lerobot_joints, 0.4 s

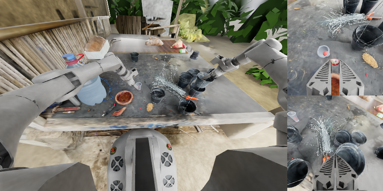R joints -9 -73 -28 -75 9 -46 67, 599 -572 260, 45 9 -89, 53 -83 19, 1. L joints -13 28 69 -74 -31 56 -36, 653 33 124, 27 -38 -89, -87 -49 -6, 32. Base. Head -5 50. Camera 45 19 699, 64 -7 -76, -7 -100 3
{"right_j1.pos": -8.8, "right_j2.pos": -72.7, "right_j3.pos": -27.9, "right_j4.pos": -75.3, "right_j5.pos": 8.8, "right_j6.pos": -45.9, "right_j7.pos": 66.7, "right_grip.pos": 1, "left_j1.pos": -12.5, "left_j2.pos": 28.3, "left_j3.pos": 69.2, "left_j4.pos": -73.8, "left_j5.pos": -30.8, "left_j6.pos": 55.6, "left_j7.pos": -35.6, "left_grip.pos": 27, "forward.pos": 0.0, "left.pos": 0.0, "turn_left.pos": 0.0, "pan.pos": -4.6, "tilt.pos": 49.8}

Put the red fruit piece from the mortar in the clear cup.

{"right_j1.pos": -8.8, "right_j2.pos": -72.7, "right_j3.pos": -27.9, "right_j4.pos": -75.3, "right_j5.pos": 8.8, "right_j6.pos": -45.9, "right_j7.pos": 66.7, "right_grip.pos": 0, "left_j1.pos": -7.9, "left_j2.pos": 19.7, "left_j3.pos": 57.8, "left_j4.pos": -62.1, "left_j5.pos": -34.9, "left_j6.pos": 56.5, "left_j7.pos": -21.0, "left_grip.pos": 26, "forward.pos": 0.0, "left.pos": 0.0, "turn_left.pos": 0.0, "pan.pos": -4.6, "tilt.pos": 49.7}
